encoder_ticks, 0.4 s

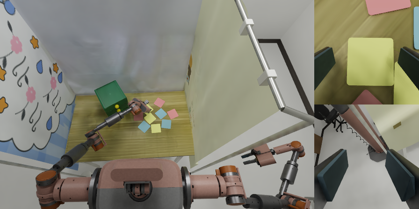R joints 80 -26 -64 -62 104 128 -83, 153 -638 229, -18 80 -58, 83 -20 -53, 44. L joints -130 -101 151 -50 -26 54 -8, 627 -1 42, 33 -34 -88, -72 -70 0, 78. Camera -8 -49 1373, 44 -3 -90, -2 -100 2
2963,1753,1314,1341,3228,3503,1104,44,572,894,3765,1478,1757,2660,1954,78

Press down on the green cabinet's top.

2965,1756,1318,1340,3230,3503,1104,43,571,893,3762,1489,1751,2649,1961,78
